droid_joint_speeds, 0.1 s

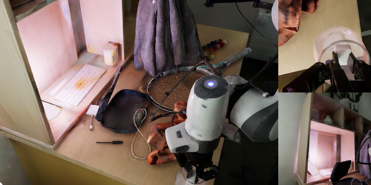R joints 17 29 12 -116 -8 143 -23, 519 289 81, -2 1 -100, -83 55 2, 22. Camera 648 722 761, 5 -76 -65, -100 -7 0

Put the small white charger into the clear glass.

[-0.01, -0.01, 0.00, -0.01, 0.01, 0.00, -0.01, 1.00]
